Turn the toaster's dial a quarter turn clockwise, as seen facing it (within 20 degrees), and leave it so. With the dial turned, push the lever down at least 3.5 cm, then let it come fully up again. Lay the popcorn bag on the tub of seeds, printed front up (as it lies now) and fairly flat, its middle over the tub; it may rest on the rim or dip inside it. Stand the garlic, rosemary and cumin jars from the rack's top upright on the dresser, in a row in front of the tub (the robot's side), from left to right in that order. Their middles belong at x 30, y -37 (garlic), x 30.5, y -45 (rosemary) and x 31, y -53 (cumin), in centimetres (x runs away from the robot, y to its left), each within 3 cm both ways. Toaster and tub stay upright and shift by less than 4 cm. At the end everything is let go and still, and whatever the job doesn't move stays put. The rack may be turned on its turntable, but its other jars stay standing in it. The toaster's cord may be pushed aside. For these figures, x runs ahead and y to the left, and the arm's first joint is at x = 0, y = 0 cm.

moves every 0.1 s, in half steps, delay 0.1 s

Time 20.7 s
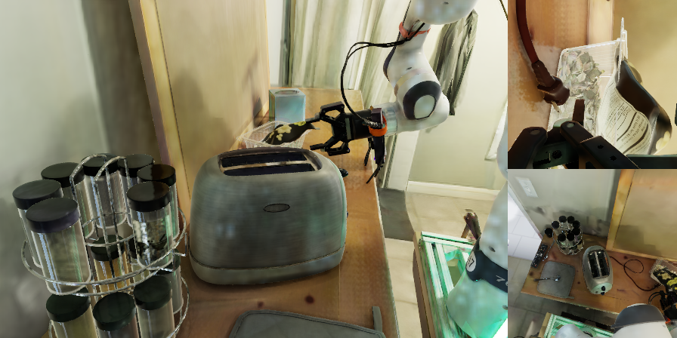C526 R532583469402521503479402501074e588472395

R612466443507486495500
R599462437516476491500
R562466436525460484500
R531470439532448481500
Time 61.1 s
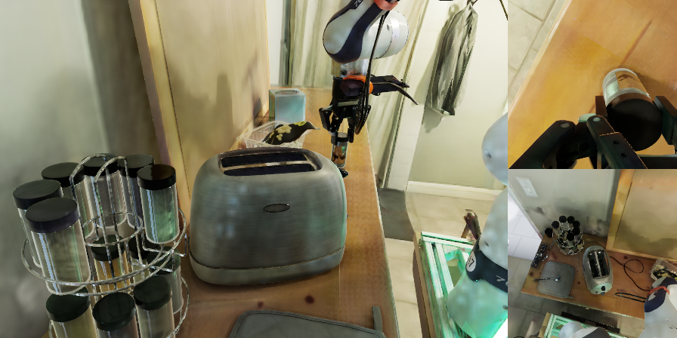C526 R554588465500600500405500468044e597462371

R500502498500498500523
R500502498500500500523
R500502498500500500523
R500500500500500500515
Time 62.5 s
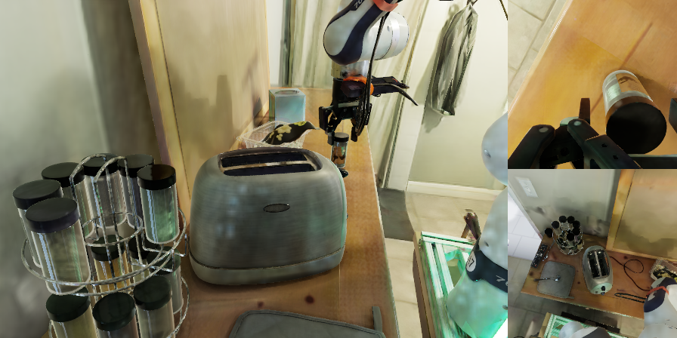C526 R554588465500600500406500467066e597462370

R497396491
R496358479498498500500
R473354438498488500508
R449366401498480500508
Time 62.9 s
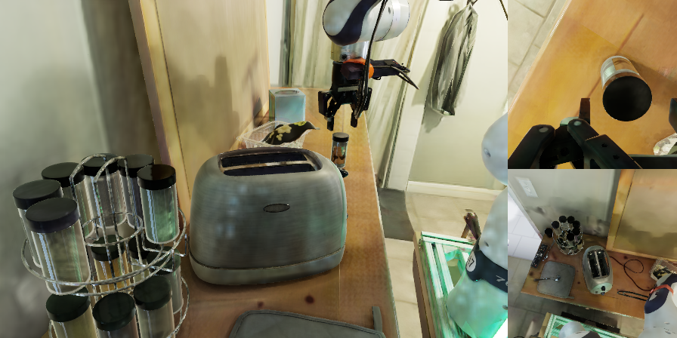C526 R553573466500600501406501466068e600462364

R429392367498474502506
R418410349496472501500
R415424340495470503500
R419430339495470503500
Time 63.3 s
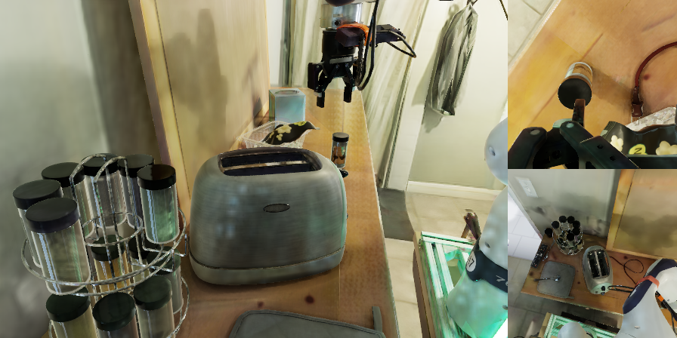C526 R540557449501600502412502453074e605461351

R422436337495472503500
R424438338495472503500
R422444337496472501500
R422450337496474501500
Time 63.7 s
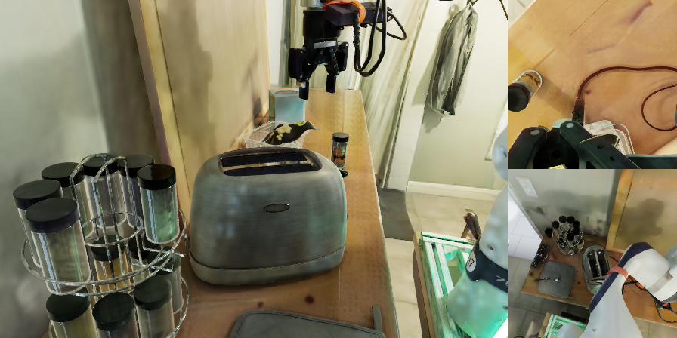C526 R527547427501600502421502438074e610463341

R419456339494474501500
R417458341494476501500
R415462340494476501500
R413466342494478501500e510500510
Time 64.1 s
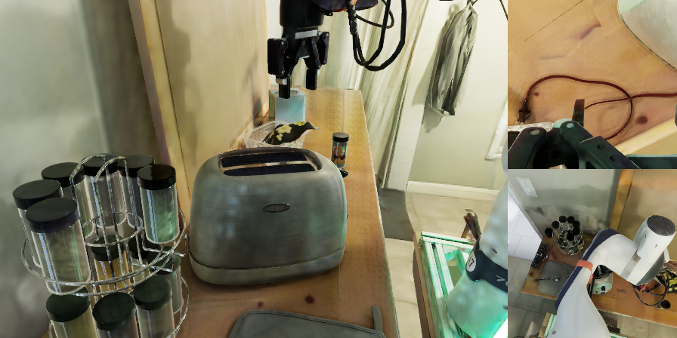C526 R514541405500600503432502426074e614464337

R411472340494478501500e499496516
R411476340492478499500
R407482341492478499500
R405486342491478496500
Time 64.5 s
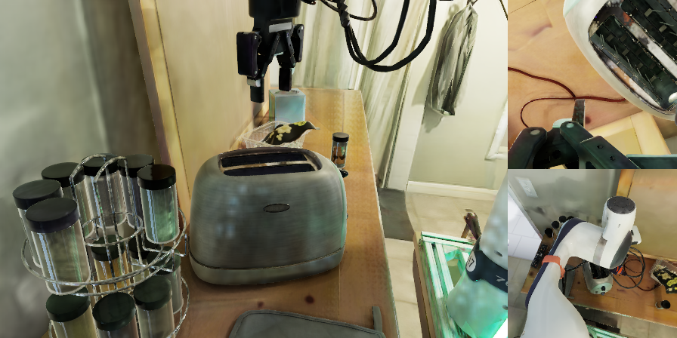C526 R501537382498600504444503417074e614464337

R403490342491478496500
R401490342489478494500
R405492351489482494500
R409494362489484494500
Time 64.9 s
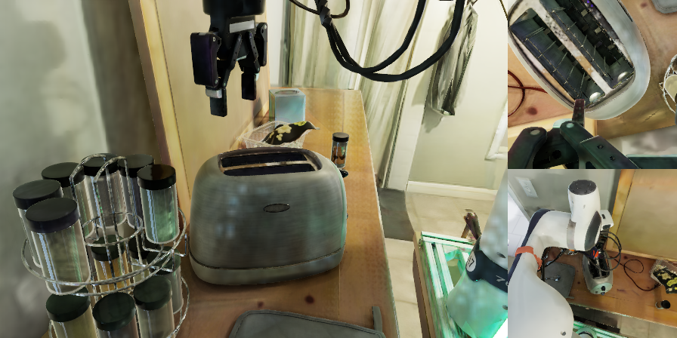C526 R487535360497600504456503410074e608463340

R422498382491490494500
R429502400493494493500
R436506417495500493500
R441510424495502493500
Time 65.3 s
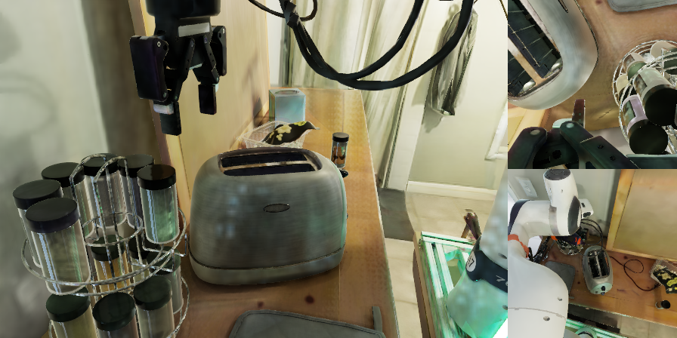C526 R476536344498600502462501408074e599462344

R459508448495504495500
R473504467495504495500
R487500483497504495500
R494498491499504496500
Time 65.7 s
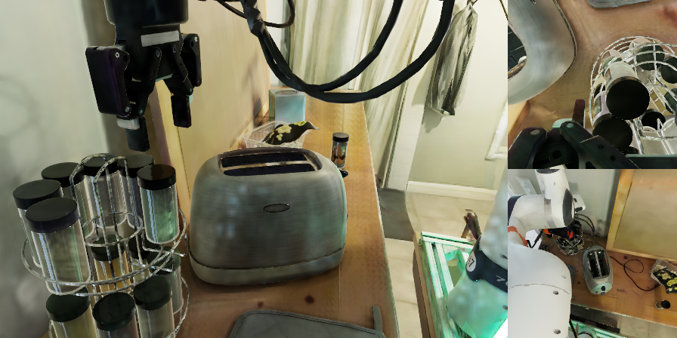C526 R471537339498600500462500407074e592462347

R499498492499504496500
R502498490499504496500
R503500492
R503500494
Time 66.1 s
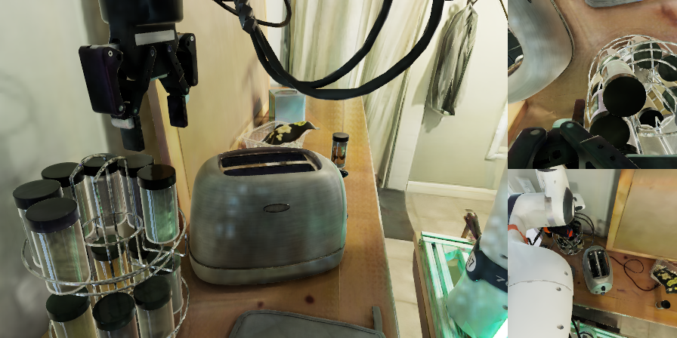C526 R471536338499600500461500408074e591462348

hold
hold
hold
hold
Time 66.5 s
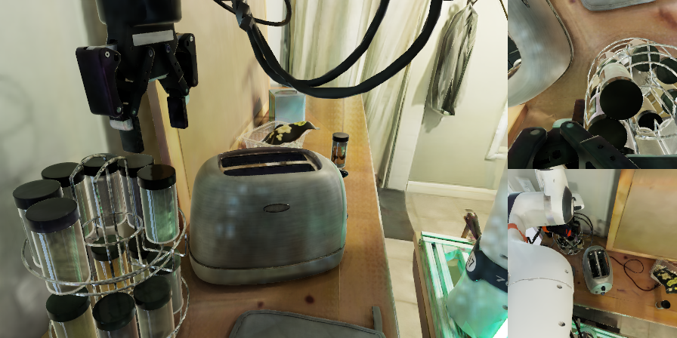C526 R471537337500600500460500408074e590462349

hold
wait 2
R496508501
R491514504502498500500
R491532504
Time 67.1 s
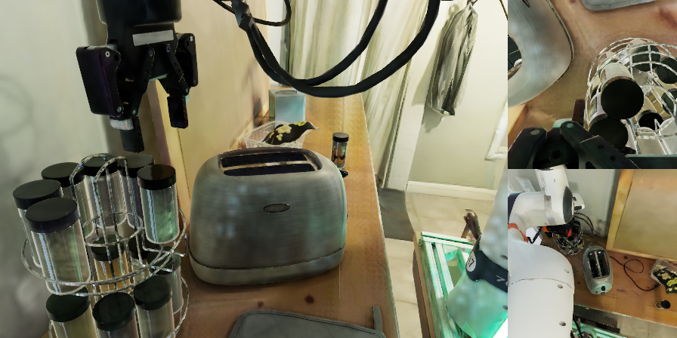C526 R471537338501600500460500408074e590462349

R491546503
R490554500
R492556501
R494552499
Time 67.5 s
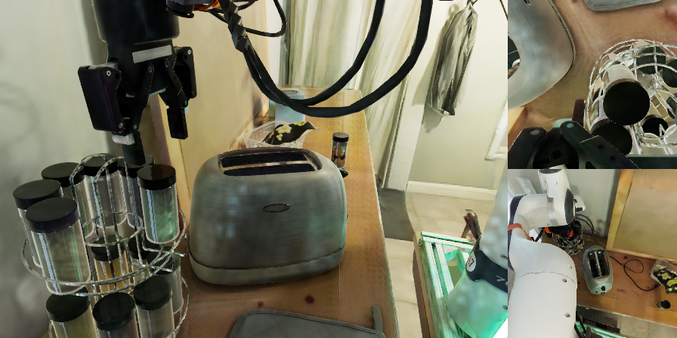C526 R470542338502600500461501408074e588462350

R496538499
R496532499
R496528499
R496528499
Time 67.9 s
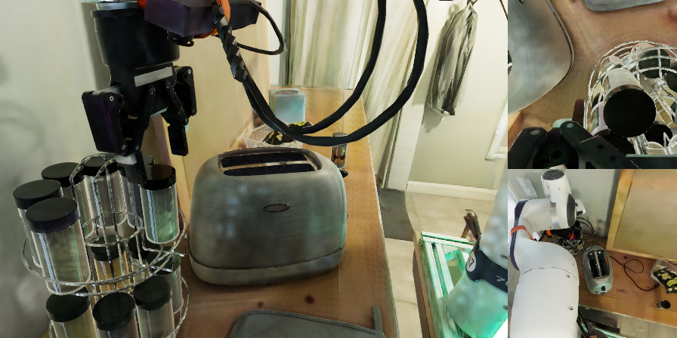C526 R470546338503600500461501408074e587462351

R496530499
R496530499
R496528501
R498522502
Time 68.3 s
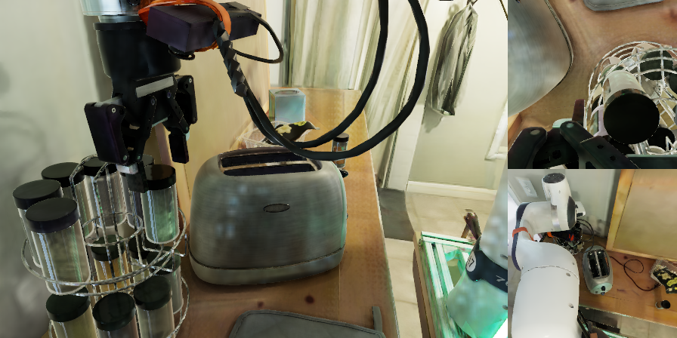C526 R470549338503600500461501408074e587462351

R498518500
R496514499
R496512499
R496510499
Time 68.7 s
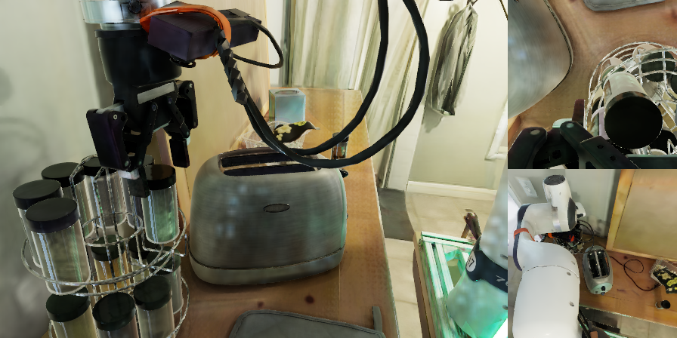C526 R470550338503600500461501408074e587462351

R496510499
R500508500
R502506502
R503500505
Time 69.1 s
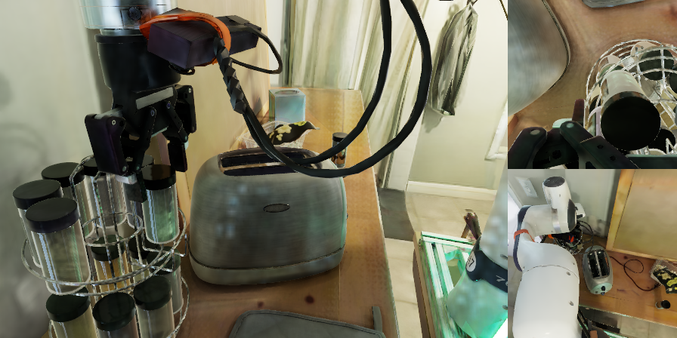C526 R469552337501600500461500408074e587462351

R503496505
R503494505
R503494505
R503496505
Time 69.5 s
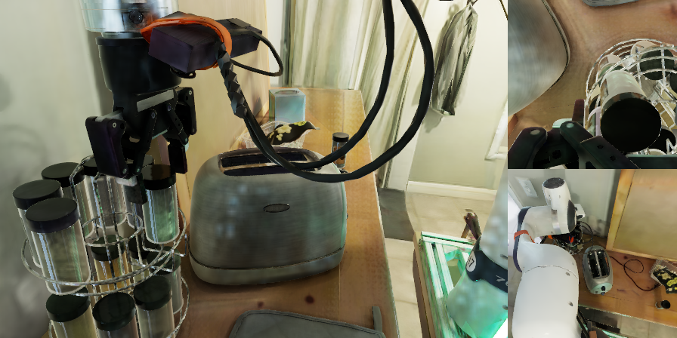C526 R469552338500600500461500408074e587462350

R504498503
hold
hold
hold
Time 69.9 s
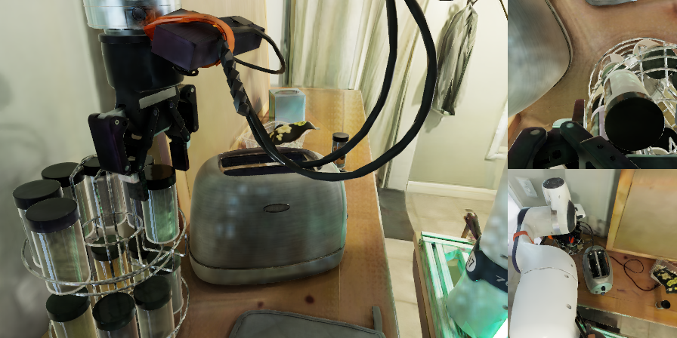C526 R470551338500600501461501408074e588462350

hold
R498500498498498500460
R498500498498498500460
R498500498498498500460
R498500498498498500460
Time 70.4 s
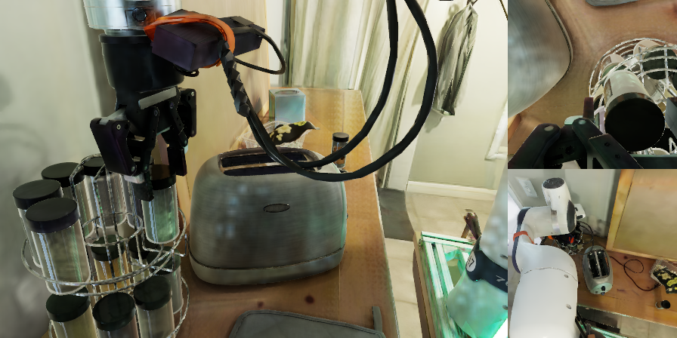C526 R470551338500600501461501408051e588462350

R498500498498498500460
R498500498498498500460
R498500498498498500460
R498500498498498500460
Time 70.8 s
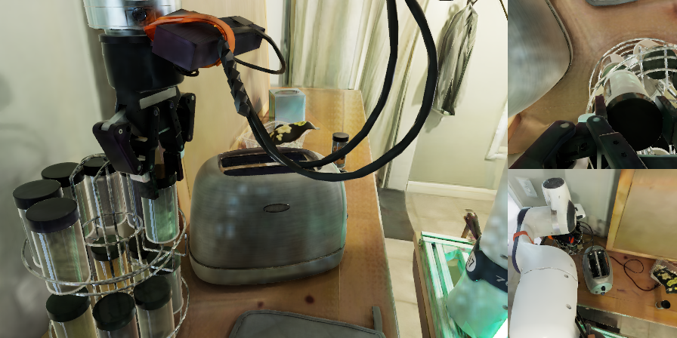C526 R470551338500600501461501408044e588462350

hold
hold
hold
hold
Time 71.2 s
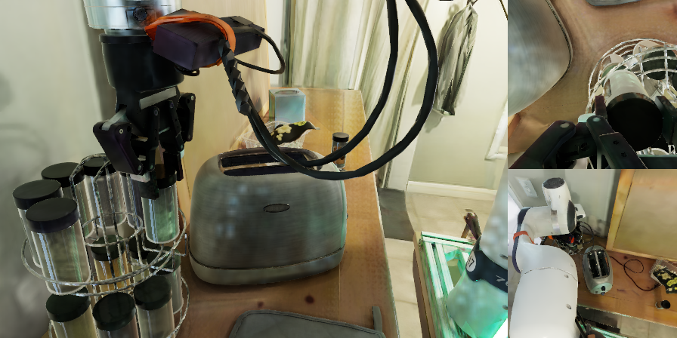C526 R470551338500600501462501408044e588462350

R498478498
R498454498
R500430500
R502410502
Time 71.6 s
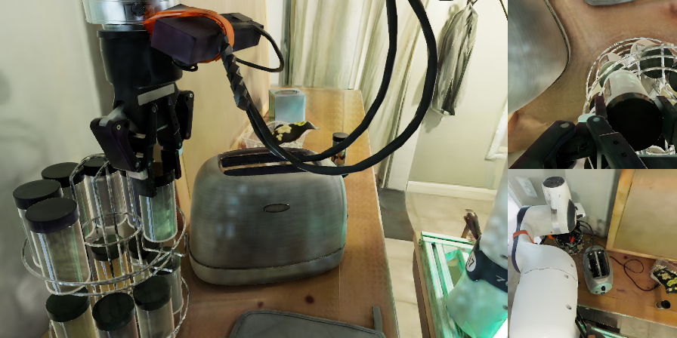C526 R470549338500600500462500408044e588462350

R502394502
R502384502
R519376509
R534372516
